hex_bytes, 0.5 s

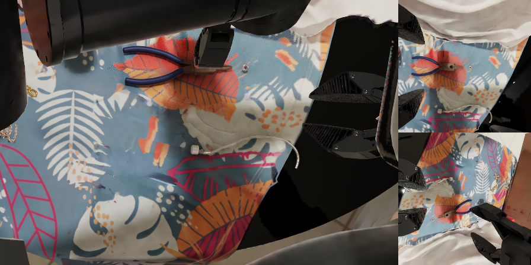R 287 750 382, -64 69 34, 19 -29 94, 29. L 157 765 476, 0 100 0, 10 0 -99, 75. Camera 852, 19 89 41, 98 -21 0

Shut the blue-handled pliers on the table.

done
